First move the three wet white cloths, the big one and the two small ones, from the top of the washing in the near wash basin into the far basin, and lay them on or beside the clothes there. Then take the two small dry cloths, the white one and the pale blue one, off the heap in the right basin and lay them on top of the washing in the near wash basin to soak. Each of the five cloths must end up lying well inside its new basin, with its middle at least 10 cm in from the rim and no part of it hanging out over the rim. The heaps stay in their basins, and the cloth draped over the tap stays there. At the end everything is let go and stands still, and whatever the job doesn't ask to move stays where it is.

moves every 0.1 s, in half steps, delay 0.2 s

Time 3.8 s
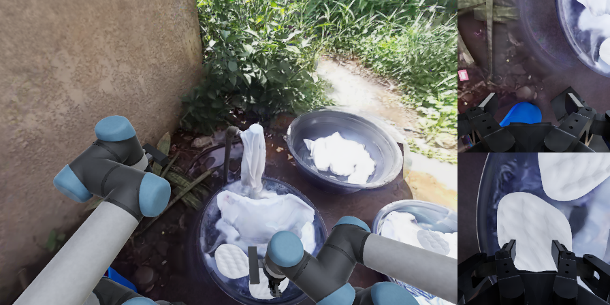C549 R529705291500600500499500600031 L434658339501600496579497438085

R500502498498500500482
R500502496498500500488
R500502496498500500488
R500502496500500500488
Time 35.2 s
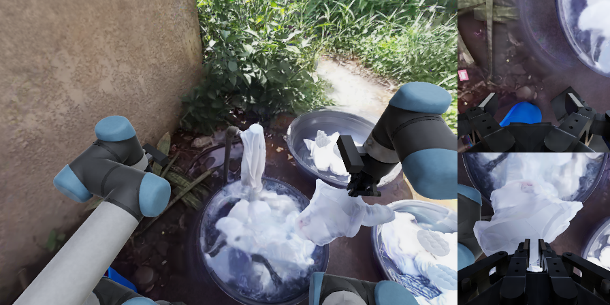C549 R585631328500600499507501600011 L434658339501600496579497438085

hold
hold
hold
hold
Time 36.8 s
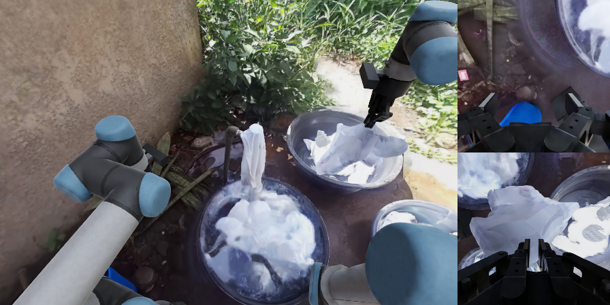C549 R610616388500600500528500596011 L434658339501600496579497438085

R593574703500520500490
R590588687500518500490
R583596665500518502490
R573594638500516500490
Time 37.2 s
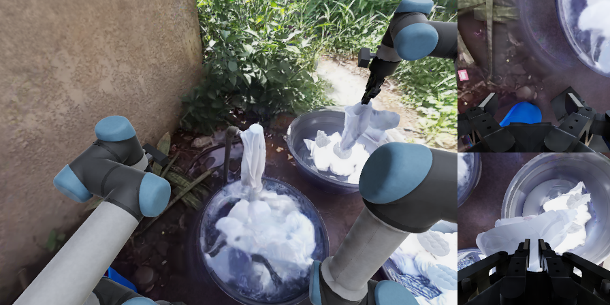C549 R627628426500600500540500592011 L434658339501600496579497438085

R558586609498512500490
R544570580498508500490
R527546550
R515522521
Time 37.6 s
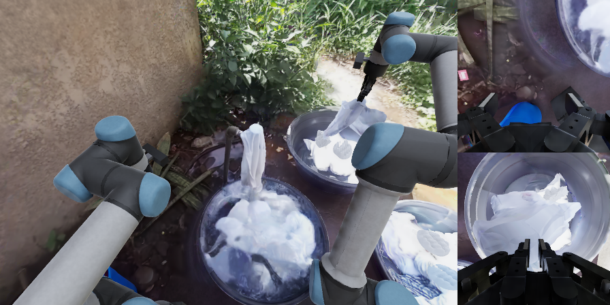C549 R638643447500600500547500588011 L434658339501600496579497438085

R506508504
R504504500
R502504502
hold
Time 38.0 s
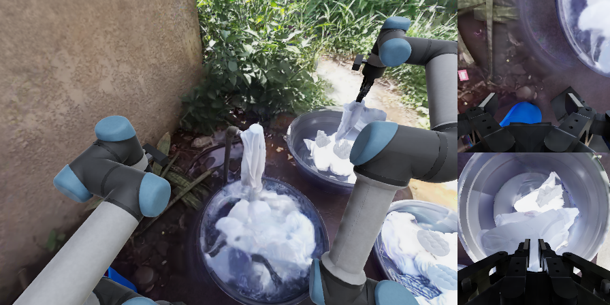C549 R640645450500600500548500588011 L434658339501600496579497438085

hold
hold
hold
hold
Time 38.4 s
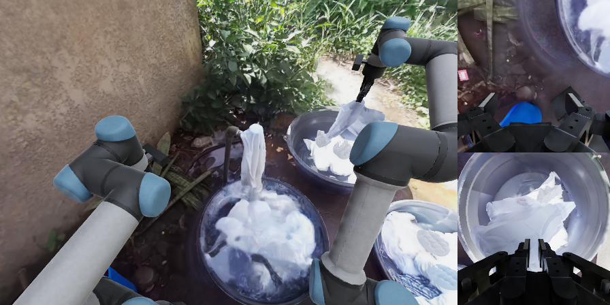C549 R640645450500600500548500588011 L434658339501600496579497438085

R502510500
R504538502
R508578504
R508614500
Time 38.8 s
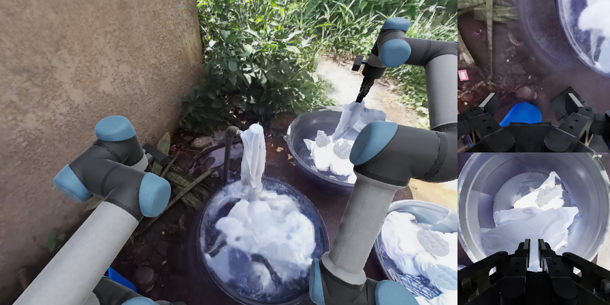C549 R640648450500600500548500588011 L434658339501600496579497438085

R506638492
R503656478
R498666462
R491668445
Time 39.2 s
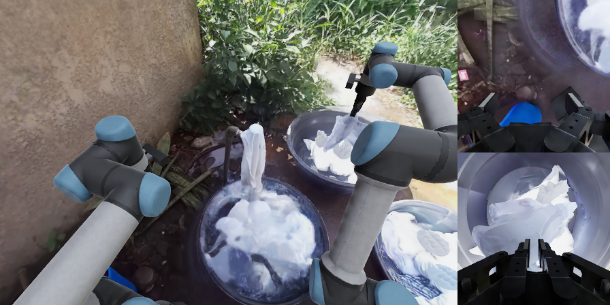C549 R641674450500600499548501588011 L434658339501600496579497438085

R485662433
R482648427
R482618429
R483588439
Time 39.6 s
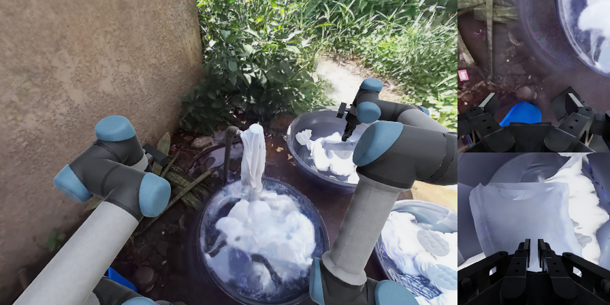C549 R639704439500600500548500588010 L434658339501600496579497438085

R490552459
R495520480
R498500494
R500494498
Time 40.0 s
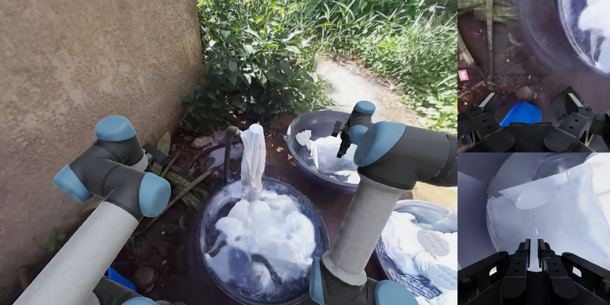C549 R637717431500600499548501588010 L434658339501600496579497438085

R500494500
R500494500
R500496500
hold
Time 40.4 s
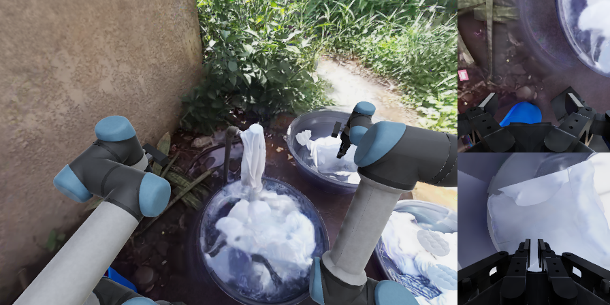C549 R637717430500600500548500588010 L434658339501600496579497438085

hold
hold
R498496500500502500516
R498494498502502500516
R500470494502502500540
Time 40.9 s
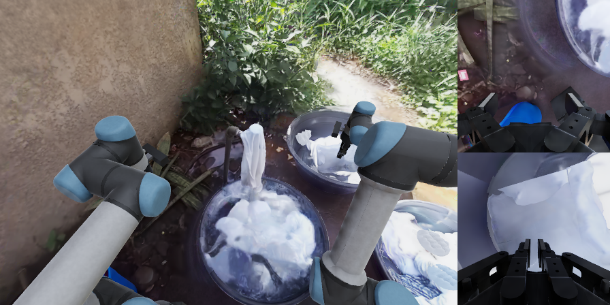C549 R637716430500600500548500588010 L434658339501600496579497438085

R504448492500500500540
R518430467500512500540
R531430446500524500540
R542430422500536500537
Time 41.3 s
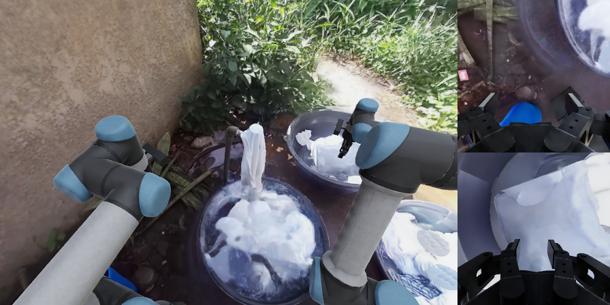C549 R638709428500600500550500587048 L434658339501600496579497438085

R547432414500538500525
R549434410500538500513
R547436412500536500500
R529462447500522500500
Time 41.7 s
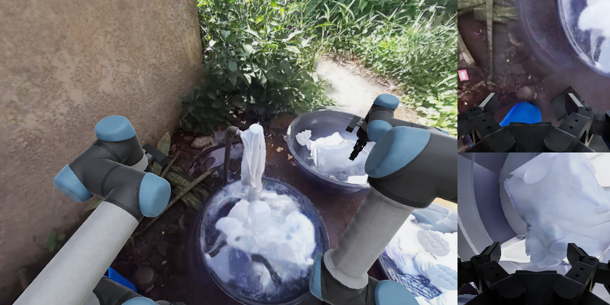C549 R645697415500600500566500575084 L434658339501600496579497438085

R511486479500508500500
hold
R500504500
hold
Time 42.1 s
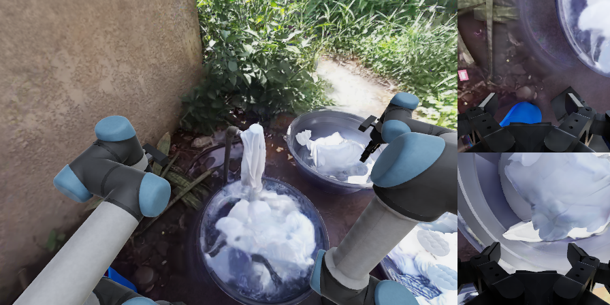C549 R649691406501600501575499566085 L434658339501600496579497438085

R498504500
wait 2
R515506489500506502500
R552518459500518502500
R601532413500538500500
R637546365500554500500
R653554324500568500500
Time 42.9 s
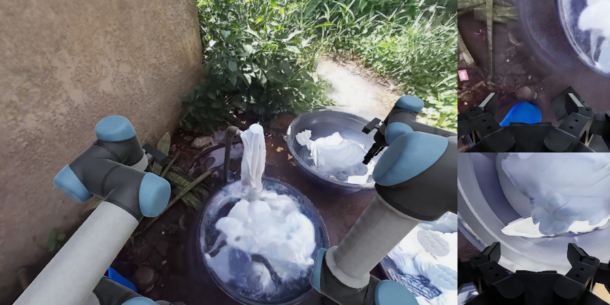C549 R658694399500600500581500558085 L434658339501600496579497438085

R649560292500578500500
R628560274500582498500
R598560271500582498500
R565556287500576498500
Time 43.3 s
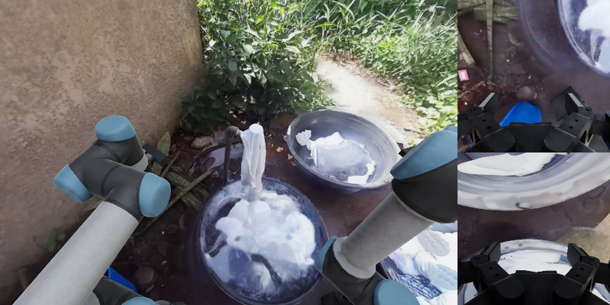C549 R685705363499600500599501514085 L434658339501600496579497438085

R536548316500566500500
R515534359500550500500
R505520412500532498500
R502506462500514498500
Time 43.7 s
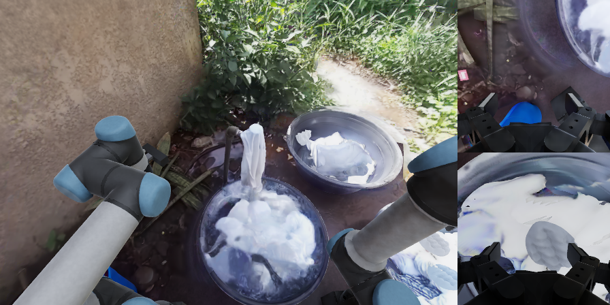C549 R693715328499600500596501472085 L434658339501600496579497438085

R501500490
hold
hold
R502496500
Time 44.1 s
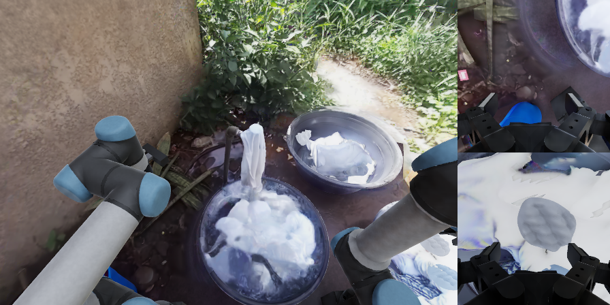C549 R693716324499600500594500466085 L434658339501600496579497438085

R502496500
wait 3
R504498506
R511494521500492500500
R522488545500482500500
R532482572500470500500
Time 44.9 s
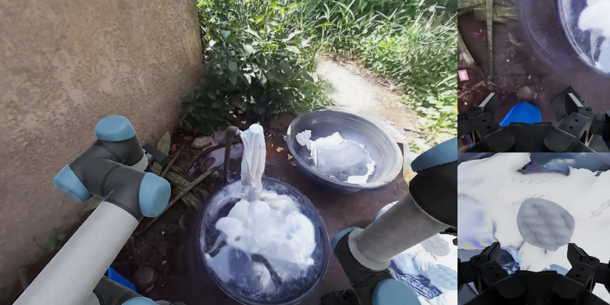C549 R694715325500600500594500467085 L434658339501600496579497438085

R537476598500460500500
R538474624500452502500
R532472652500444502500
R523472677500438502500
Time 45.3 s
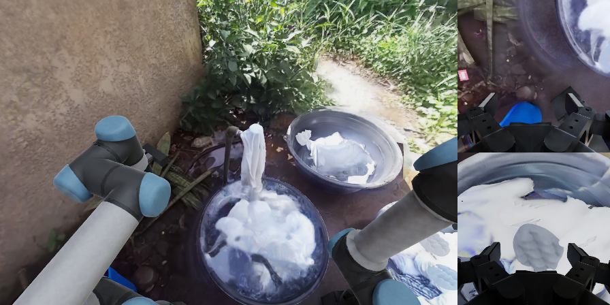C549 R701711341501600500599499489085 L434658339501600496579497438085

R508470699500432500500
R487472718500428500500
R462474732500426500500
R433478741498424502500
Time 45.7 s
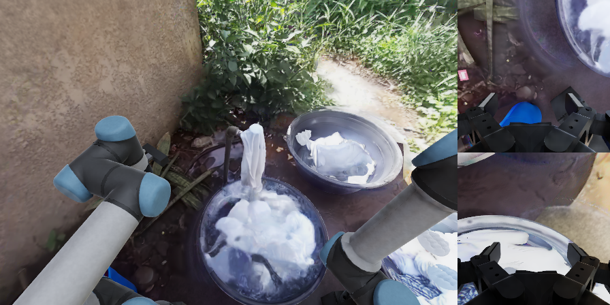C549 R704704376501600501595499530085 L434658339501600496579497438085

R405482743498422502500
R375486738498420502500
R348490728498422500500
R325494713498424500500
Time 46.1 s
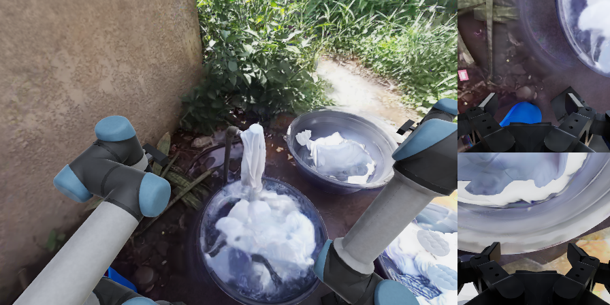C549 R689699420500600500569500572085 L434658339501600496579497438085

R308500692498426500500
R299504668498428502500
R294508643498434502500
R300510618500440502500
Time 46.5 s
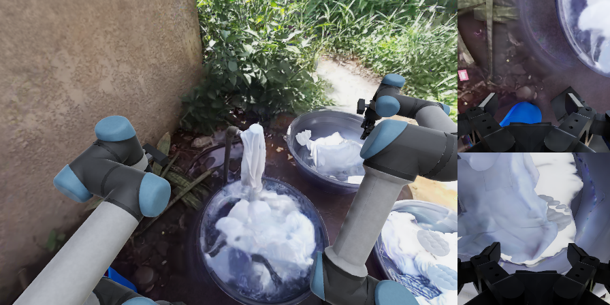C549 R655697457500600500529500596085 L434658339501600496579497438085

R311512592500446500500
R332512569498454500500
R359514549498464500500
R392514532498472500500
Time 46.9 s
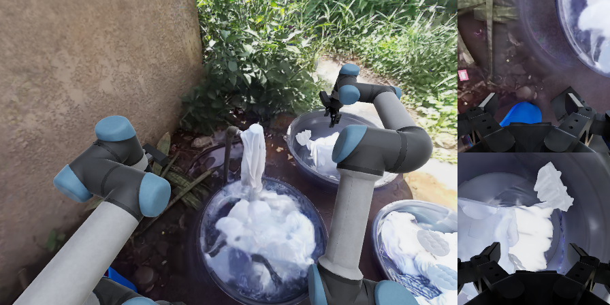C549 R625697474500600501497499600085 L434658339501600496579497438085

R431512516498482500500
R468510508498492500500
R488510501
R494512500
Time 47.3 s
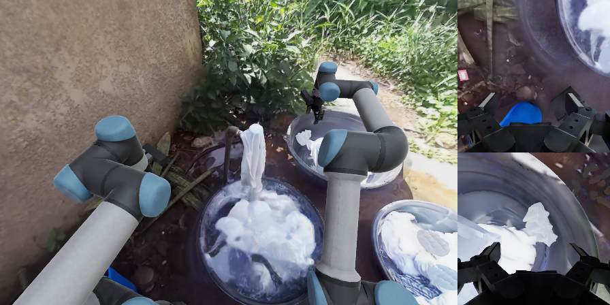C549 R608697480500600500481500598085 L434658339501600496579497438085

R494512500
R494510500
R494510500
R496506500
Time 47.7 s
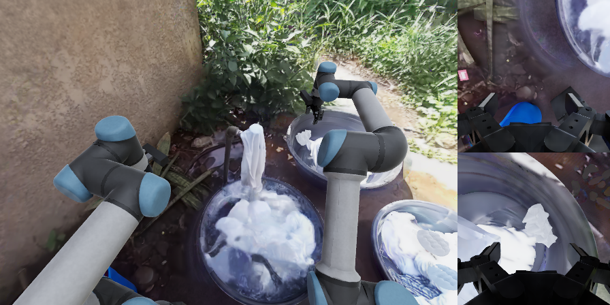C549 R607698480500600500481500598085 L434658339501600496579497438085

R498504500
hold
hold
hold
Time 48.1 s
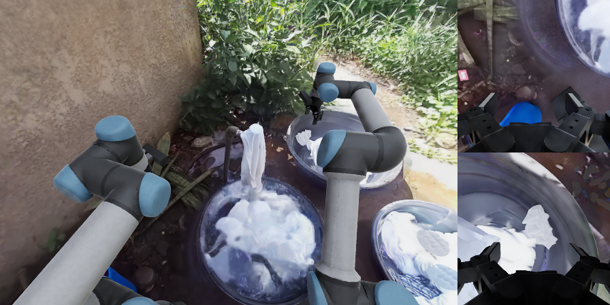C549 R607698480500600500481500598085 L434658339501600496579497438085

R502512500502492502500
R504524502504486502500
R508530502506482502500
R510522505508482502500
R512520503508482502500
R512518505508482502500
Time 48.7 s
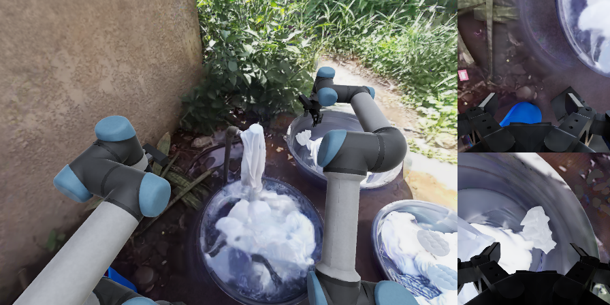C549 R607705480498600502471497596085 L434658339501600496579497438085

R514518503508482502500
R514514505508482504500
R512506503506488502500
R510504503506490502500
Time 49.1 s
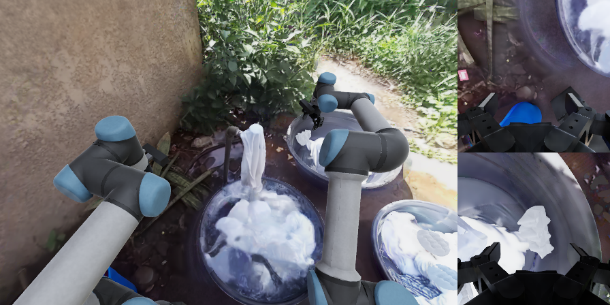C549 R608710481496600506460493591085 L434658339501600496579497438085

R510508501504490500500
R510508503506488502500
R510506503504490502500
R510510503504490502500
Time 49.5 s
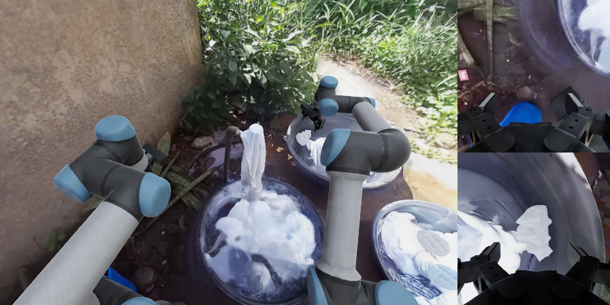C549 R609713481494599508453490588085 L434658339501600496579497438085

R512508503504492500500
R510508501504492500500
R510510501504494502500
R508508500504494502500
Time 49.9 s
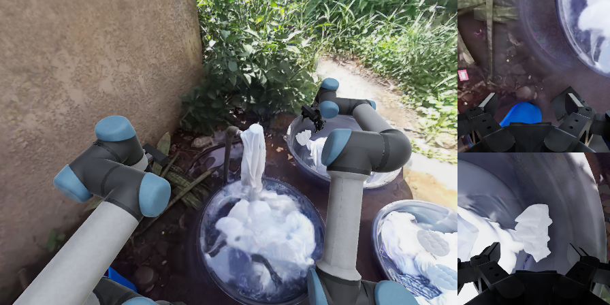C549 R609715482493599510448488585085 L434658339501600496579497438085

R510506503504494502500
R510506501502494500500
R510504501502494500500
R508506500
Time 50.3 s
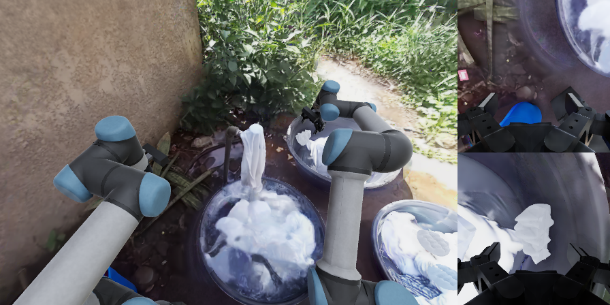C549 R610717482491599511444485582085 L434658339501600496579497438085

R508506500
R508504500502498502500
R508504500
R508504498502496500500
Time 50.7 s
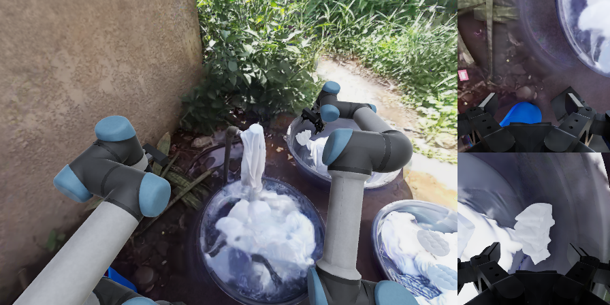C549 R610718482491599512443485580085 L434658339501600496579497438085

R508504500
R508504500500496500500
R508502500
R508502500502496502500
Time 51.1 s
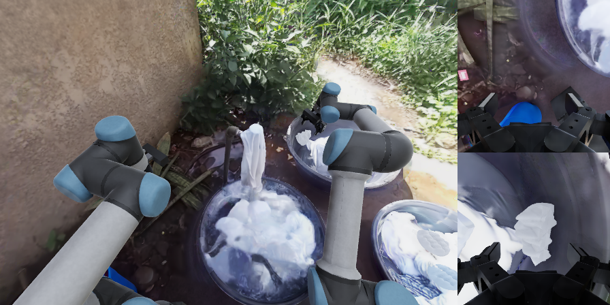C549 R610719482490599512441484579085 L434658339501600496579497438085

R508502500
R508502500502496500500
R508502500
R508504500502498500500
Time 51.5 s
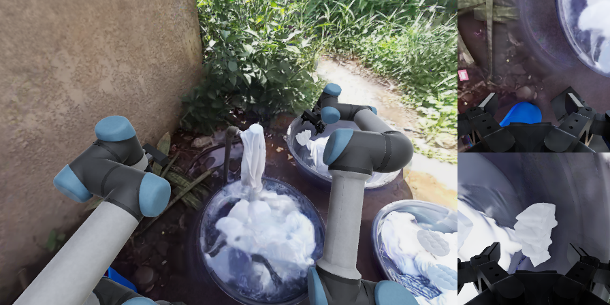C549 R611720482489599513439483577085 L434658339501600496579497438085

R506504500
R506502500
R506498500
R506498500
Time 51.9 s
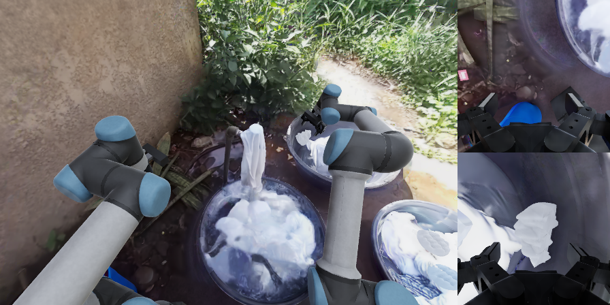C549 R611721482489598513438483577085 L434658339501600496579497438085

R504498500
hold
hold
hold
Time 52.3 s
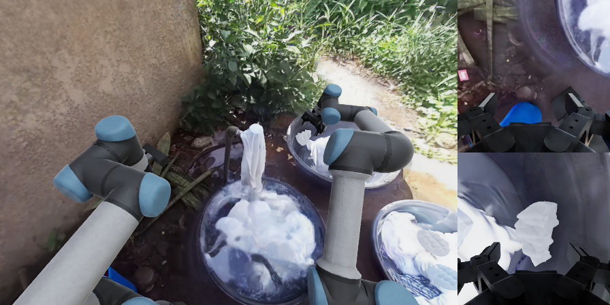C549 R612721482489598513438483577085 L434658339501600496579497438085

R502500500
R502502500
R502504500
R500506500
R500508500
R500510500
R500510500
R500510498
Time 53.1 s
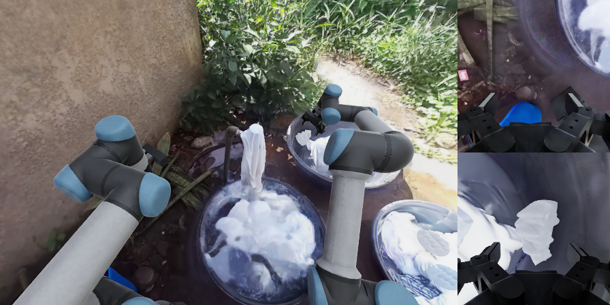C549 R612721482489598514438482577085 L434658339501600496579497438085

R500510500
R500510500
R500510500
R500510500
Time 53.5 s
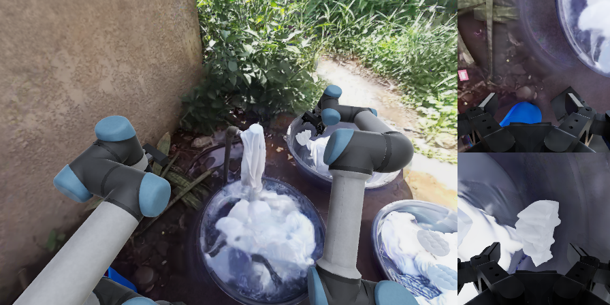C549 R612722482489598514438482577085 L434658339501600496579497438085

R500510500
R500510500
R502510500
R502510500
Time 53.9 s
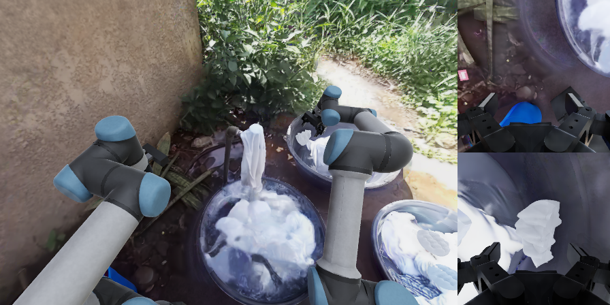C549 R612723482489598514438482577085 L434658339501600496579497438085

R500508500
R500508500
R500508500
R500510500
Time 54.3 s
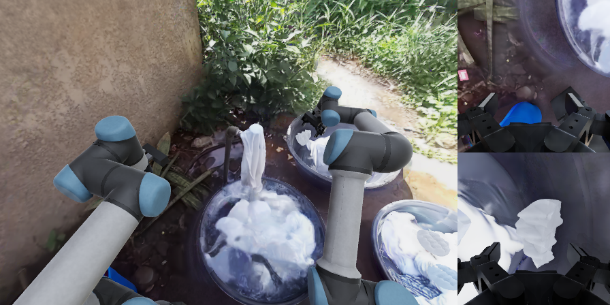C549 R612724483489598514438482577085 L434658339501600496579497438085

R500508500
R500508500
R500508500
R500508500
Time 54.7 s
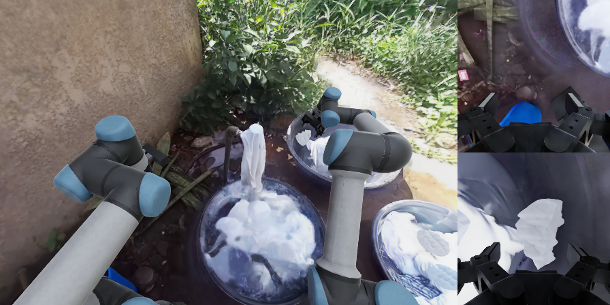C549 R612725483489598514438483577085 L434658339501600496579497438085

R500508500
R500508500
R500510500
R500508500
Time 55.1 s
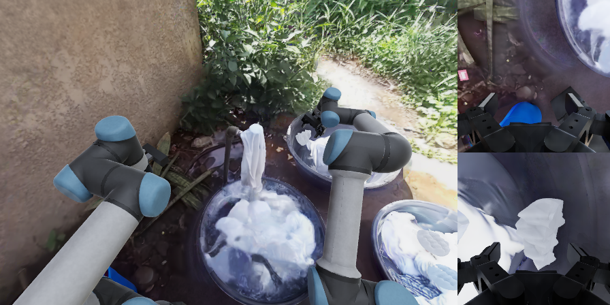C549 R612726483489598514438483577085 L434658339501600496579497438085

R500508500
R500508500
R500510500
R500508500
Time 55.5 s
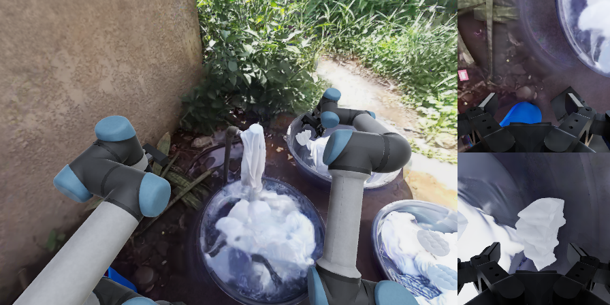C549 R613726483489598514438482577085 L434658339501600496579497438085

R500508500
R500508500
R500508500
R500508500
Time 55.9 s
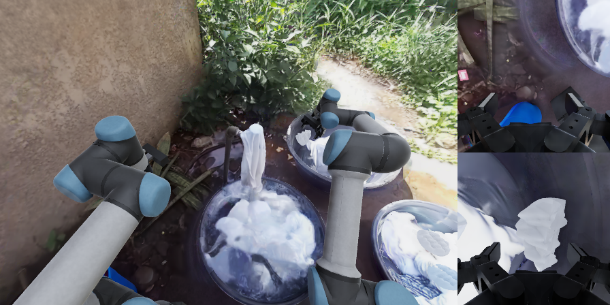C549 R613728483489598514438482577085 L434658339501600496579497438085

R502510500
R502510500
R500508500
R500506500
